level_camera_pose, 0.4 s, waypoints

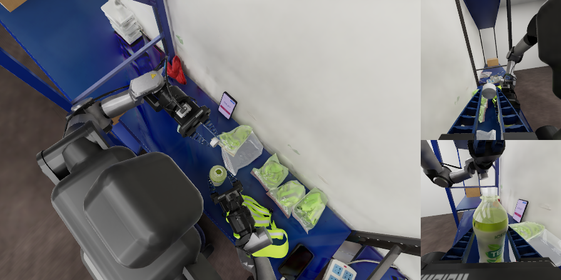R 26 955 141, -46 4 89, 89 0 46, 65. L 9 746 215, 68 -8 -73, -71 15 -69, 29. Camera 1104, 0 96 28, 100 0 0
R507739285454504589589500546065 L502686304568492427429515431029

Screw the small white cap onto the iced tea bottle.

R505742286453504588588500547024 L502686304568492427429515432000
